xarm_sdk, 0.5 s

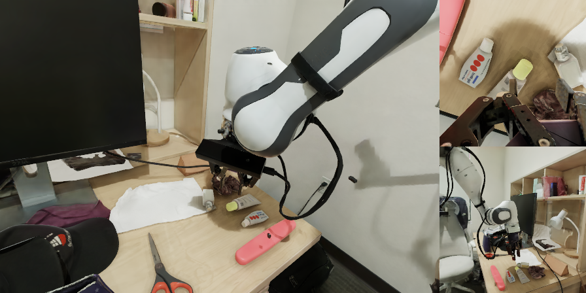R 601 8 92, 11 -13 -98, 93 37 6, 48. Camera 314 406 440, 59 -68 -43, -73 -68 9
arm.set_servo_cartesian([600.5, 8.4, 91.9, 176.7, 9.6, 111.2])
arm.set_gripper_position(466)

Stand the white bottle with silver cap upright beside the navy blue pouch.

arm.set_servo_cartesian([668.3, 18.8, 74.1, 180.1, 19.6, 139.4])
arm.set_gripper_position(459)
